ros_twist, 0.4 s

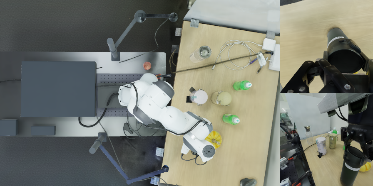R 337 -304 213, 0 -2 -100, 35 94 -1, 63. Camera -67 -12 2013, 3 1 -100, 100 0 3

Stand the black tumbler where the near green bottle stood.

twist: {linear: {x: -0.001, y: -0.001, z: 0.001}, angular: {x: 0.00, y: 0.00, z: 0.00}}
gripper: {position: 0.023}
